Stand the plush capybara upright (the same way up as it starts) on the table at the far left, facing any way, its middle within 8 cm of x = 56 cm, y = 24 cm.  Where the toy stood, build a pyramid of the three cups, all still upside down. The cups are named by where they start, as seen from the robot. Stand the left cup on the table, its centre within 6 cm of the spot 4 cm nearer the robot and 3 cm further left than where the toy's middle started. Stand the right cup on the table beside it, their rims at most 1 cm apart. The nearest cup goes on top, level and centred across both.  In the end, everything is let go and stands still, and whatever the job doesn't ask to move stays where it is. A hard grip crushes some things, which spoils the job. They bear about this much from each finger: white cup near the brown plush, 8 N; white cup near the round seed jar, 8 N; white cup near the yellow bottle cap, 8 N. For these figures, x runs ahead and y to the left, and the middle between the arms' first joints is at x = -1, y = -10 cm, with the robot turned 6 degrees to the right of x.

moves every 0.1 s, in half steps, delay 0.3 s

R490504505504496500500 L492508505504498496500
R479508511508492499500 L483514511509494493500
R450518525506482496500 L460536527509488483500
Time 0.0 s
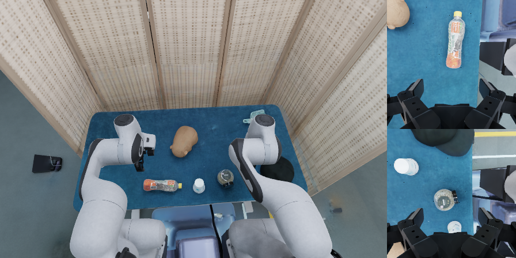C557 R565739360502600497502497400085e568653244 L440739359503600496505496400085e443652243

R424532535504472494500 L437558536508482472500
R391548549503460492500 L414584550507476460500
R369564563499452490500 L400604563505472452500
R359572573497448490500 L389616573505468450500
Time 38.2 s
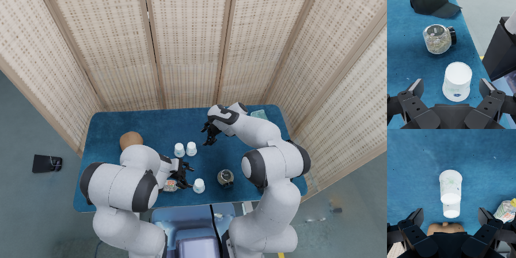C557 R514775414443582494510499400085e566657322 L502788356577563494493499400085e448648298

L499488492
L500492500
L500498504
L502502506
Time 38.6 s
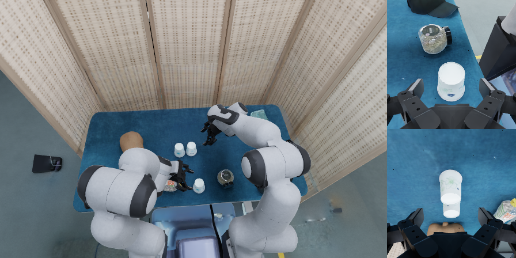C557 R514775414443582494510499400085e566657322 L502787353577564495493500400085e448647295

L502506504
L502506504
L502506504
L502506504
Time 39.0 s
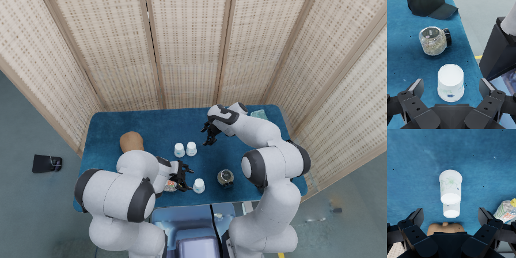C557 R514775414443582494510499400085e566657322 L502786353577564495493501400085e447646293

L502506504
L502506504
L502506504
L512514505
L522520503
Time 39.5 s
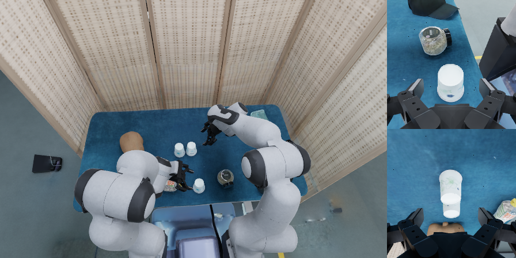C557 R514775414443582494510499400085e566657322 L502786353577564495494500400085e447646293

L552542501
L576562499
L586574496502506502500
L589580494502508502500
L568568501502508502500
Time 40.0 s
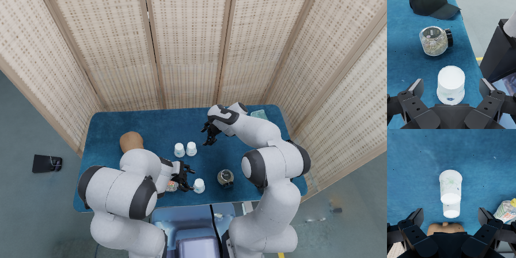C557 R514775414443582494510499400085e566657322 L505788353577563496496499400085e449647296

L548552505504506500500
L525530510
L511512513506502498500
L505502510506502498500
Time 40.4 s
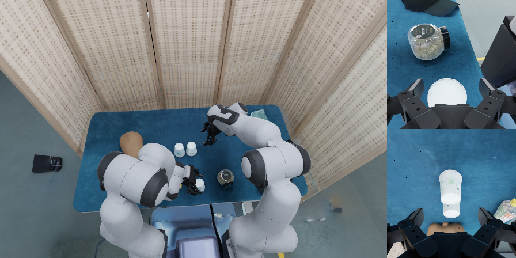C557 R514775414443582494510499400085e566657322 L517798350576564494494498400085e456651307

L503496508506502498500
L504494506
L502496504
L500496502
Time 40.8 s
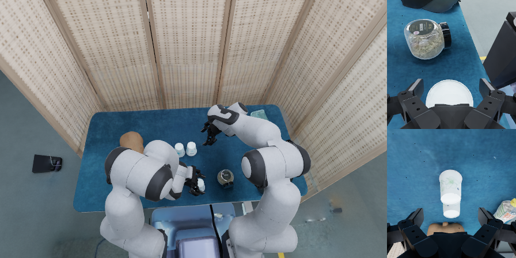C557 R514775414443582494510499400085e566657322 L519801351576564494494498400085e458654311

hold
hold
hold
hold
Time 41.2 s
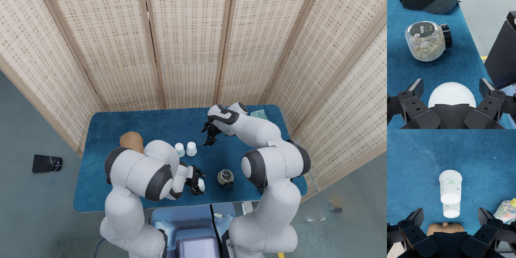C557 R514776414443582494510499400085e566657322 L520801352576564494493500400085e458654311

hold
hold
L500498498500500500461
L500498498500500500461
L500498498500500500462
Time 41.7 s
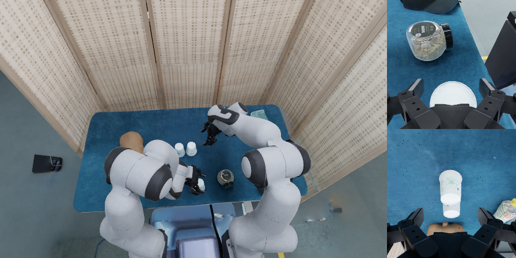C557 R514776414443582494510499400085e566657322 L519801352577564495493500400085e458654311

L500498498500500500477
L500498498500500500492
hold
hold
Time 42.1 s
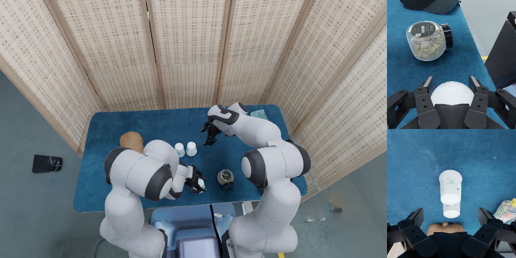C557 R514776414443582494510499400085e566657322 L519801352577564495493500400050e458654311

hold
L498488498
L498478498
L498448498
L498422496
L497406492
L493400487
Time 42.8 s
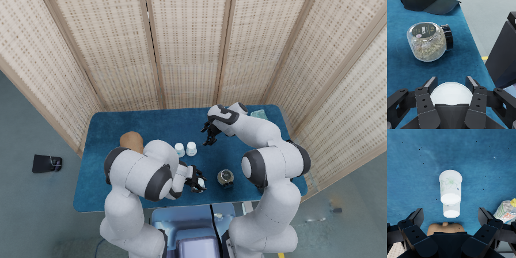C557 R514776414443582494510499400085e566657322 L520800353577564495493501400046e458653310

L489418483
L487440481
L487468479496504504500
L489488481496504504500
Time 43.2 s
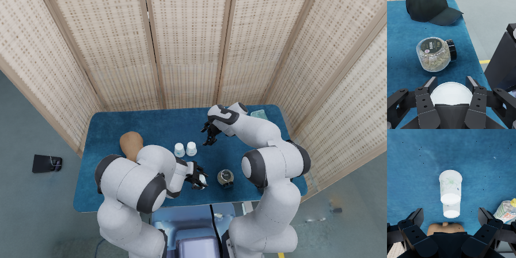C557 R514776414443582494510499400085e566657322 L521789354578563497494502400046e454649301

L491498483494504504500
L493502484494504504500
L495500486494504504500
L495500488494504504500
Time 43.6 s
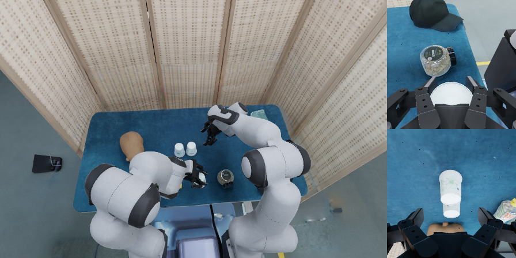C557 R514776414443582494510499400085e566657322 L520783354578563498495503400046e451647293

L497498490496504504500
L496496494
L498496496
L500496498
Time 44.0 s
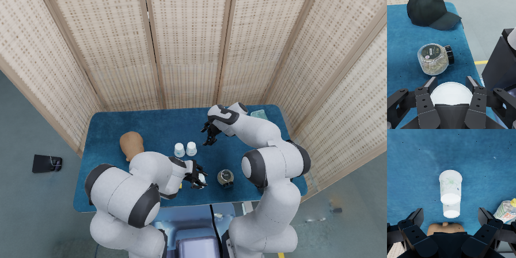C557 R514776414443582494510499400085e566657322 L519783353577564496494501400046e451647293

hold
hold
hold
hold
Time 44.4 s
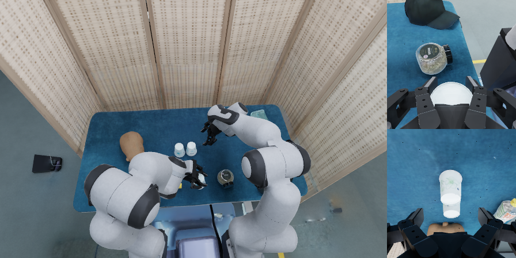C557 R514776414443582494510499400085e566657322 L519783352576564495493500400046e451647293

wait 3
L495492512
L493486522
L482466553500496498500
L476448583500492498500
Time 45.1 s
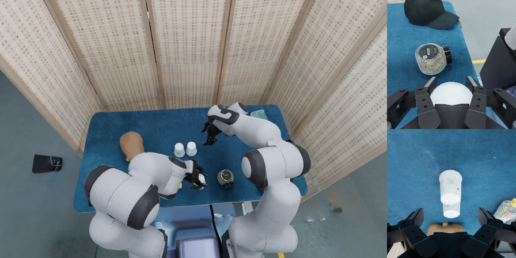C557 R514776414443582494510499400085e566657322 L519783352576564495493500400046e451646292

L464438626502488496500
L456434655502486496500
L448448675502484496500
L446464683500484498500
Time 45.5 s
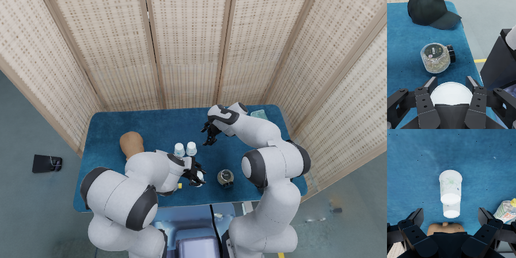C557 R514776414443582494510499400085e566657322 L516779357576565495494499400046e449646291

L448488685498486498500
L449510687496488500500
L456526677496490500500
L461536668496492500500
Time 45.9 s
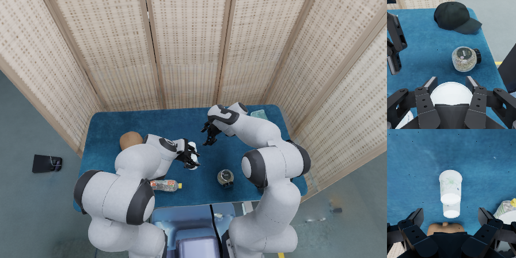C557 R514776414443582494510499400085e566657322 L508767379577564503502502400046e447646293

L471544640496494498500
L478546615496496498500
L489558579
L495566552
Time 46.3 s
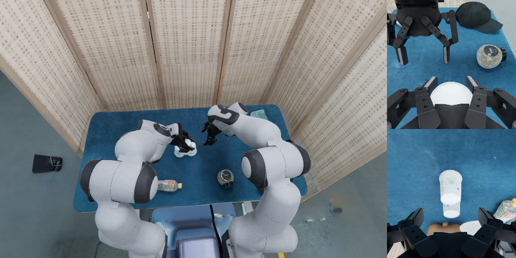C557 R514776414443582494510499400085e566657322 L500766401576564508509502400046e447649304

L500564534
L500558526
L500542526
L502530526
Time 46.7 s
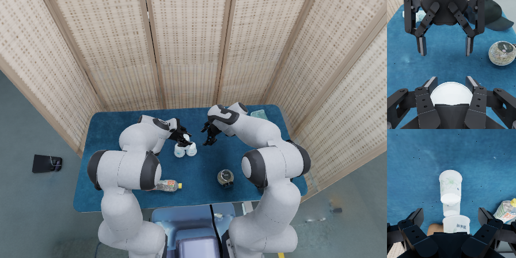C557 R514776414443582494510499400085e566657322 L498771410576565508510499401046e448653314

L502522528506500498500
L502520528506500496500
L502520528506500496500
L502520526506500496500
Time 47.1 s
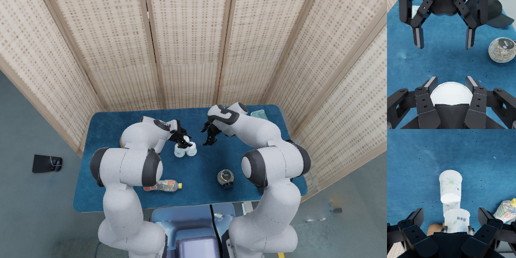C557 R514776414443582494510499400085e566657322 L498775409576565506510498401046e449655317

L502520526
L503518520
L503512514
L504504506
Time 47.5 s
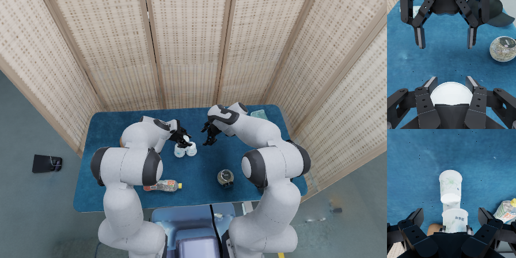C557 R514776414443582494510499400085e566657322 L498775411576565507509499400046e449656318

L502496502
L500492498
L500490496
L498492494
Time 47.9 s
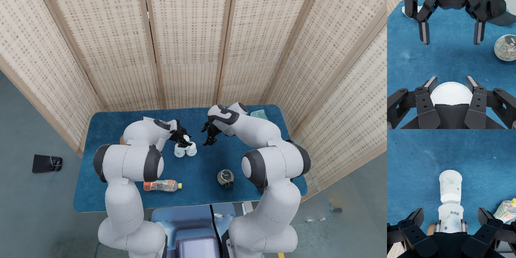C557 R514776414443582494510499400085e566657322 L498778413577564507510500400046e449658321

L498492494
L498494494
L498494494
L498494494
L499496492
L499498492
L499500492
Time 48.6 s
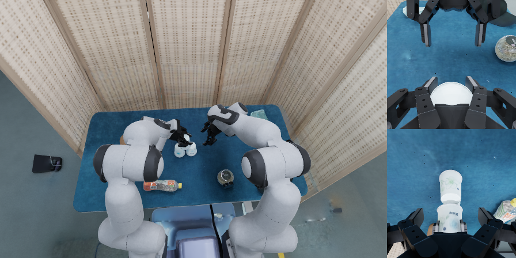C557 R514776415443582494510499400085e566657322 L498777414577564508510501400046e449657321

L499502492
L498502494
hold
hold
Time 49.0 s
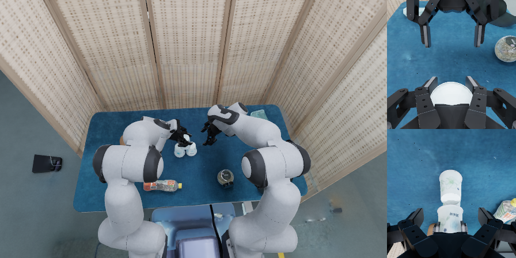C557 R514776415443582494510499400085e566657322 L498777413577564508510501400046e449657321

hold
hold
L502504502
L504508502
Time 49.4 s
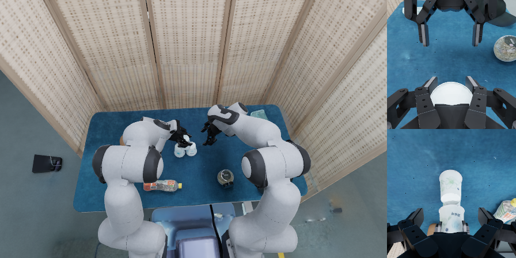C557 R514776415443582494510499400085e566657322 L498777412577564508510500401046e449657320

L504512504
L506516504
L504516504500500500539
L504516504500500500539
L504514504500500500539
L504514504500500500527
L494506504500500500514
L484500503
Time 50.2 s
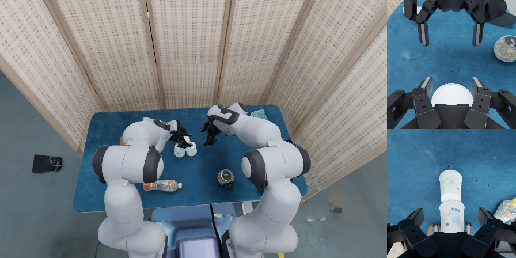C557 R514776415443582494510499400085e566657322 L498777412577564508511500401065e449657320

L454478499
L426458497
L400436489
L385420480
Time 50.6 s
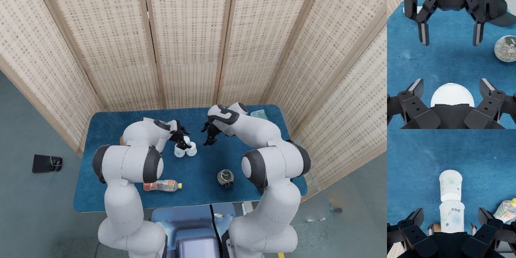C557 R514776415443582494510499400085e566657322 L498777413577564509511500401085e448657320

L391422475496506502500
L406430472496506502500
L434450472496506504500
L456470475494506504500
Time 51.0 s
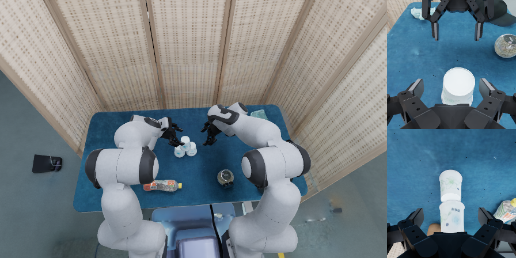C557 R514776415443582494510499400085e566657322 L485770414577563511513502401085e445654316

L478488476494506504500
L487498479494506504500
L491502481494506504500
L491502481494506504500
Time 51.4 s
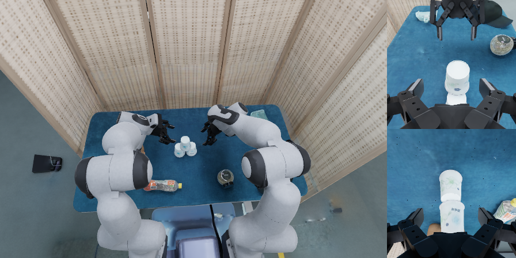C557 R514776415443582494510499400085e566657322 L475762413577563512513503401085e441651310

L491502483494506504500
L491500483494506504500
L491498487496504502500
L492496493
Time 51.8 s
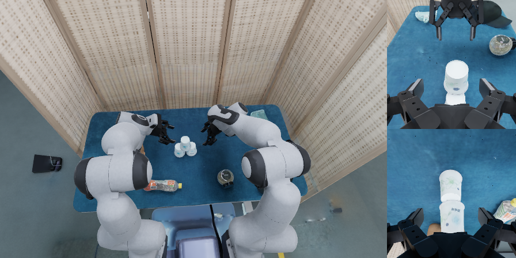C557 R514776415443582494510499400085e566657322 L475762412577563511513502401085e441651310

L494496498
hold
hold
hold
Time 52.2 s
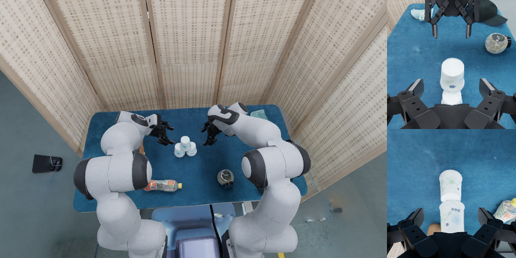C557 R514776415443582494510499400085e566657322 L474762410577564509511500401085e441651309

hold
hold
hold
hold
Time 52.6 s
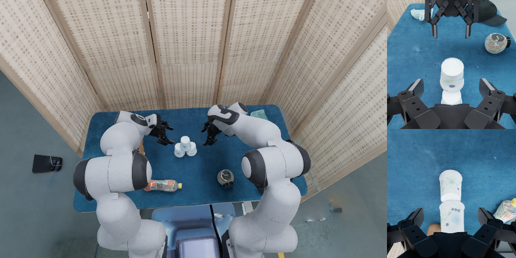C557 R514776415443582494510499400085e566657322 L474761410576564508511500401085e441651309

hold
hold
hold
hold
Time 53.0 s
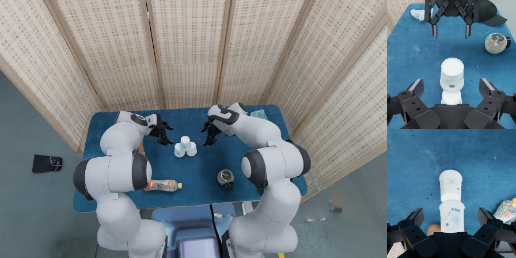C557 R514776415443582494510499400085e566657322 L474761410576564508511500401085e441651309

hold
hold
hold
hold
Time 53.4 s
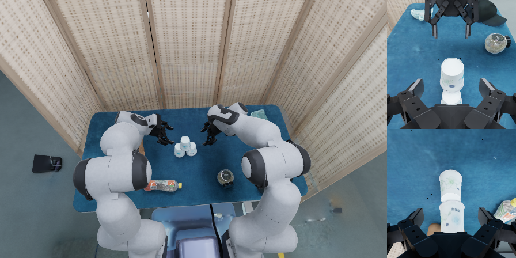C557 R514776415443582494510499400085e566657322 L474761410576564508511500401085e441651309

done
